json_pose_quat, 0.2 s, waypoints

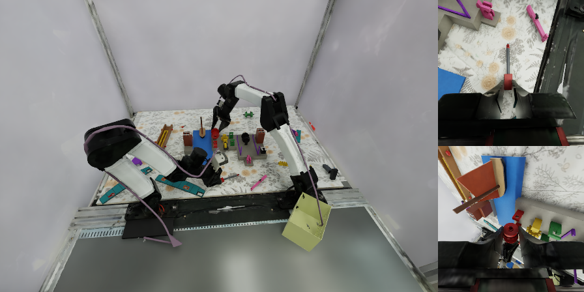R 403 25 97, 2 50 -87, -1 -87 -50, 35. L 124 27 22, 27 -79 -55, -95 -32 0, 20. Camera -381 67 707, 73 -6 -69, -8 -100 0
{"right": {"position": [0.403, 0.025, 0.097], "rotation": [0.257, -0.966, 0.006, -0.010], "gripper": 0.035}, "left": {"position": [0.124, 0.027, 0.022], "rotation": [0.274, 0.715, -0.514, 0.386], "gripper": 0.020}}

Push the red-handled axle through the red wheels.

{"right": {"gripper": 0.000}, "left": {"position": [0.134, 0.021, 0.049], "rotation": [0.266, 0.756, -0.445, 0.400], "gripper": 0.000}}
